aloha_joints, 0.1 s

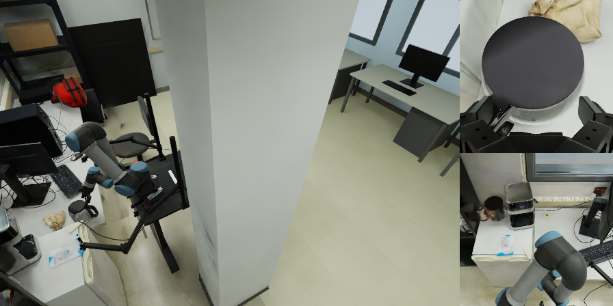R joints -234 -50 145 -204 -62 -54, 440 -175 170, 54 6 -84, 9 -100 -1, 85. Camera 105 1412 1740, -38 -64 -67, -86 52 0
[-4.076, -0.867, 2.531, -3.554, -1.086, -0.940, 1.00]

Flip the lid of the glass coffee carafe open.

[-4.087, -0.840, 2.524, -3.565, -1.064, -0.980, 1.00]
